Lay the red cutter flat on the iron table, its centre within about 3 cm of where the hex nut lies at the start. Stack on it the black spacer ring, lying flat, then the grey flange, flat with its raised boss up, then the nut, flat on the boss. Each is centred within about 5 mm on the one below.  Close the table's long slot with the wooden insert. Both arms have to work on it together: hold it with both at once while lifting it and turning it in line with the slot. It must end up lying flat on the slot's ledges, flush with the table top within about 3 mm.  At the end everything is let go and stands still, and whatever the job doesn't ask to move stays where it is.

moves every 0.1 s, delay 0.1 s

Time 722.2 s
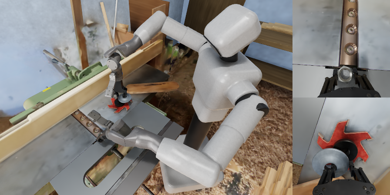C546 R457676423500600500402500521032e516581469 L437683359444574536554500584035e544626299

R487505496
R491506497
R492508498
R493509499
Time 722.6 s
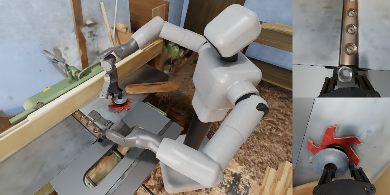C546 R451678421500600499402500521032e514586465 L437683359444574536554500584035e544626299

R496506500
R499506501
R500508501e498508504
R500509501e498509504
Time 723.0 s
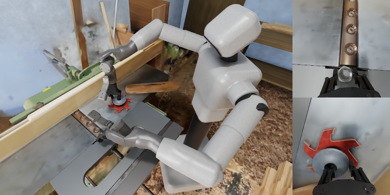C546 R449680421500600500402500521032e513589463 L437683359444574536554500584035e544626299

R502508499
R500505501
R499504502
R499503501
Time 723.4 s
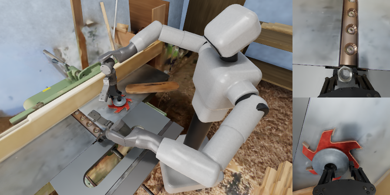C546 R450682421500600500402500521032e512591463 L437683359444574536554500584035e544626299

R500502501500500500514
R500502501500500501514
R500502501500500501512
R501502500
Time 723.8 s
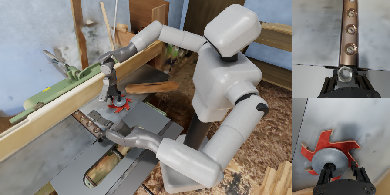C546 R449682421499600500402500521043e512591464 L437683359444574536554500584035e544626299

hold
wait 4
R501490500
R501479501
R511475504498496499460
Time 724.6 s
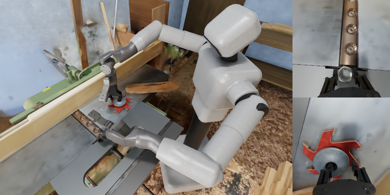C546 R450681421500600499402500521044e513590465 L437683359444574536554500584035e544626299

R522478507496493499460
R530489508494491499469
R533497507493489499489
R534502506494490498500
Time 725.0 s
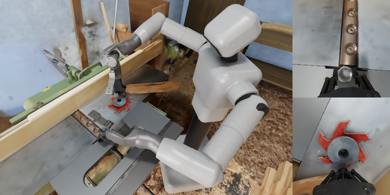C546 R462675424503600492400503508000e518583477 L437683359444574536554500584035e544626299

R532502506494490499500 L502499506
R533502507493489499500 L505497512
R532502508493490499500 L507496516
R532503508494490499500 L509495522
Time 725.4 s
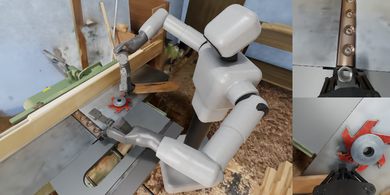C546 R474676426506599484400505495000e522583489 L438682362443574536553500585035e544627300

R534504508494490499500 L511494528
R533503508494490498500e516510529 L512494531
R533503508494490498500e517512528 L512494531
R535504506493490498500 L512493532
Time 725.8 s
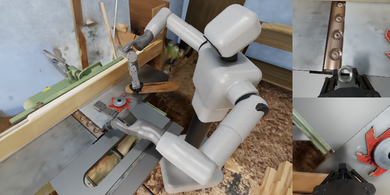C546 R487678429511597477402506480000e529585500 L442680372443574535553500585035e543629302

R534504507494490498500 L512493533
R533503508494490499500 L512493532
R534503508493490499500 L514493533
R534504508494490498500 L513492532
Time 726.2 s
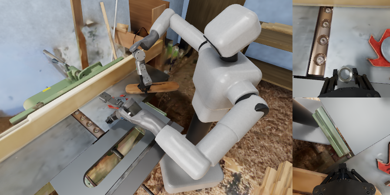C546 R501679431517594470407505464000e536589510 L447677384443574535553500585035e540631306

R534504509494490498500 L513493532e491497512
R534504508494490498500e522518520 L513493533e490495514
R533504508494490498500e521518518 L511492531
R530503505494491498500 L510493527
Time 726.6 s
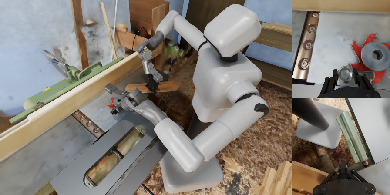C546 R515681434524590465413503450000e544594517 L452674397444575536553500585035e537631311

R524503505496493499500 L508495521
R519503505497495499500 L506495517
R516502505497496499500 L505496514
R513502504498496499500 L504497512e496494505
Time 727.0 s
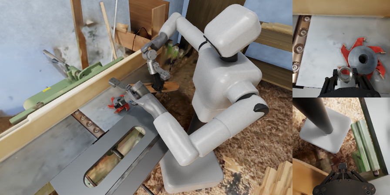C546 R524682436529588461419501442000e550597521 L455672405444574536554500584035e535631316

R509502503 L503498508e496492503
R507502502499498500500 L502498505
R507501502 L502499506
R508501503499498499500 L503499507
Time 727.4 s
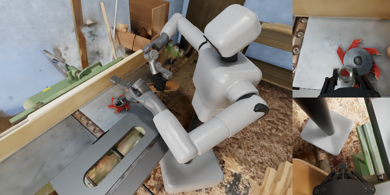C546 R528682437531587461421500439000e553599523 L456671408444574536553500584035e534630318

R507501503 L503499506
R506502503499498500500 L503499506
R506501502e505507503 L502498506
R504501502 L501499503
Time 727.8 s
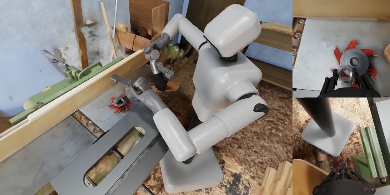C546 R530683437532586460422500437000e555600524 L457671411444574536554500584035e533630319

hold
hold
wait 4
L497502510
L494503519
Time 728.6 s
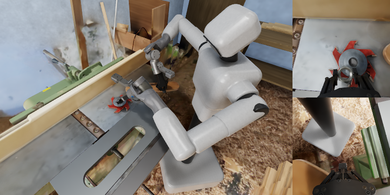C546 R531683438532586460423500437000e556601524 L457671412444574536554500584035e533630320

L495502519
L496504514
L496506512
L497507511
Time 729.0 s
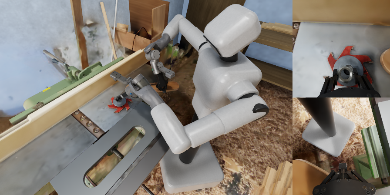C546 R531683438532586460423500437000e556601524 L455672418443574536553500585035e530630326

L498506508
L499506504
L500507502
L501509501
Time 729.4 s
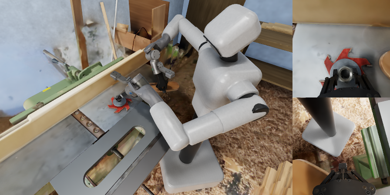C546 R531683438532586460423500437000e556601524 L454674421443574536554500584035e530630329

L501509501
L501506501
L501504501
L500503501
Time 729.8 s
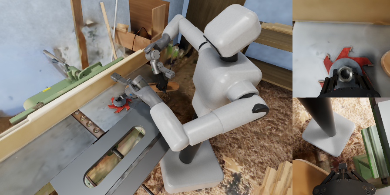C546 R531683438532586460423500437000e556601524 L454677421444574536553500585035e530631329

L501502501500500500515
L501501501500500500515
L501501501500500500513
L501501501
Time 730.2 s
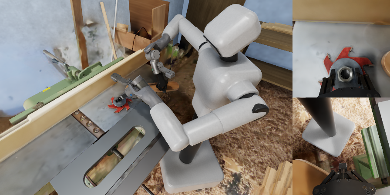C546 R531683438532586460423500437000e556601524 L454677421443574536553500585047e530632329

hold
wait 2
R500509500
R499518500
R499518505
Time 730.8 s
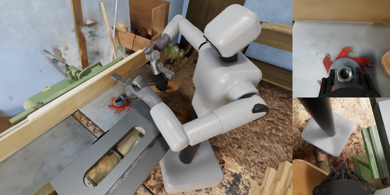C546 R531686437532586460423499437000e556602524 L455677421443574536553500585049e530632329

R500515510
R498508516500503499500
R497502522500506499500
R495500529500511500500
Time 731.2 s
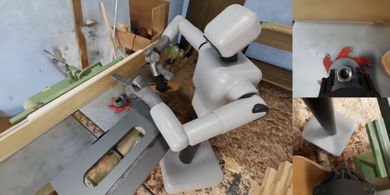C546 R531690442532586460422500438000e558603525 L455677421443574536553500585049e530632329

R494499533500514500500
R496499522500510500500
R497499522500510501500
R498498531500512500500
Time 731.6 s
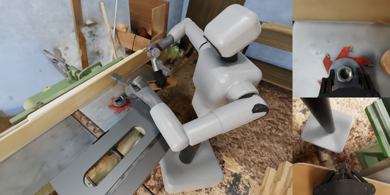C546 R530689454526586456413500450000e573608529 L455677421443574536553500585049e530632329

R498499522499509500500
R495499522499510501500e524500500
R496498530500512501500e530498499
R499501524501509499500
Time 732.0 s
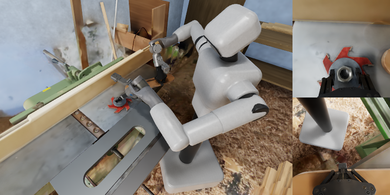C546 R529688464518586452407499463000e585612530 L455677421443574536553500585049e530632329

R493501523500508499500
R486499529500510500500
R489500522500508500500
R487499519500506501500e498491501
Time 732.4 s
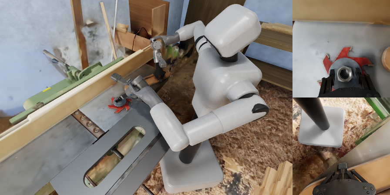C546 R526689474513586450403500475000e591612529 L455677421443574536553500585049e530632329

R481499524500507501500e494488501
R478502529501507500500
R479501525500506499500
R486500515500504500500
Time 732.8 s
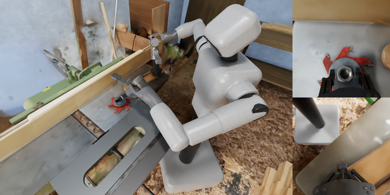C546 R519689483509586449401500483000e589609530 L455677421443574536553500585049e530632329

R494489507
R500477502500501501500
R499474500e507492499
R498476499e501483500
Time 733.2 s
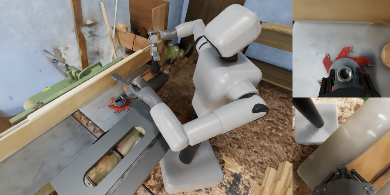C546 R518683486507586449401500486000e590609530 L455677421443574536553500585049e530632329

R501489500
R501498500
hold
hold
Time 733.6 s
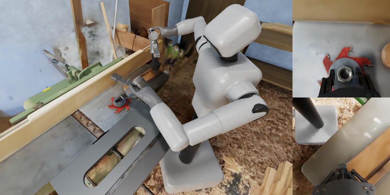C546 R518679486507586449401500486000e590605530 L455677421443574536553500585049e530632329

hold
R488500496500507500500
R477501494501513501500
R469501492502515503500
R466501490502517504500
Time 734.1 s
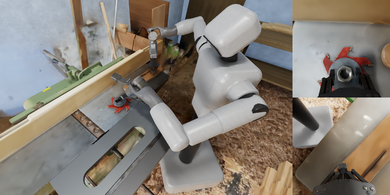C546 R511679485499587450400499499000e589605530 L455677421443574536553500585049e530632329

R465500489502517504500
R466500489502517503500
R466500489502517503500
R466501489502517503500
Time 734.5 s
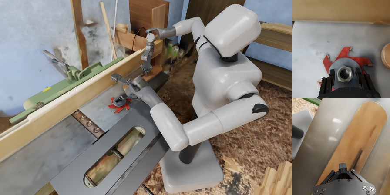C546 R495679481480588457405493530000e583606530 L455677421443574536553500585049e530632329

R466501489502517503500
R467502489502517503500
R467502489502517503500
R470502489502515502500
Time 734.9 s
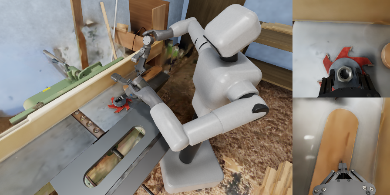C546 R482680478467588466415488551000e577607530 L455677421443574536553500585049e530632329

R481501492502509502500
R484500495502508502500
R483501495501509501500
R484501494501507501500
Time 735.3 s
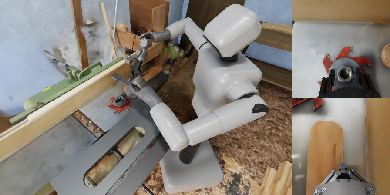C546 R473680476460588474425485564000e570607529 L455677421443574536553500585049e530632329

R486501497501507501500
R490500498501505501500
R492500498501503501500
R492500499501503501500
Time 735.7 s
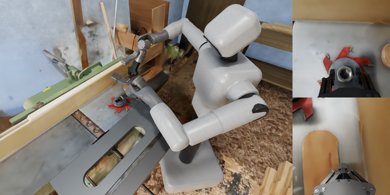C546 R468680474457587478431483570000e565607528 L455677421443574536553500585049e530632329

R493501499501504500500
R493500499500504500500
R493500498500503501500
R492500499501503501500
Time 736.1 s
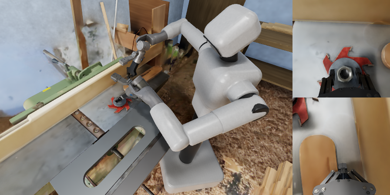C546 R465681474455587481435482574000e562608527 L455677421443574536553500585049e530632329

R495501499
R497500500
hold
hold
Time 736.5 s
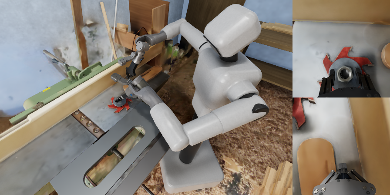C546 R464681473454587483436482575000e560608526 L455677421443574536553500585049e530632329

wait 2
R496508504
R493516507
R499520504
R504519499
R510512491500498498500
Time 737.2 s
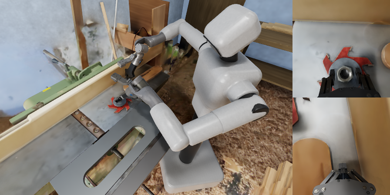C546 R462686475454587483437481575000e559608526 L455677421443574536553500585049e530632329

R516506484500495497500
R521502475500489495500
R525502472500485493500
R515500482499491496500
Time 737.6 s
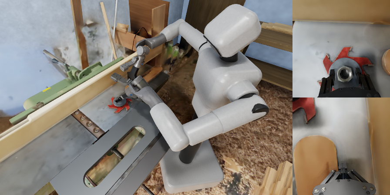C546 R469688468461589478428485568000e559608526 L455677421443574536553500585049e530632329

R516500483499491496500
R524501478500486494500
R518501483500490496500
R518501485500490496500
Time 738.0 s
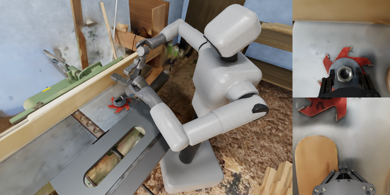C546 R476688460471592472418490556000e557608525 L455677421443574536553500585049e530632329

R525501482500486495500
R518500486500491496500
R516500489500493497500
R520501488500491496500
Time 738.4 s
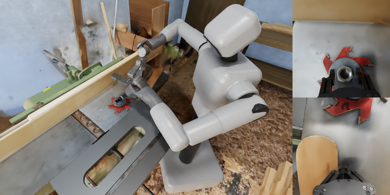C546 R483688455480593469410495544000e556608525 L455677421443574536553500585049e530632329

R520501488500491496500
R511494492500493498500
R506488493500494498500
R502482496500496499500
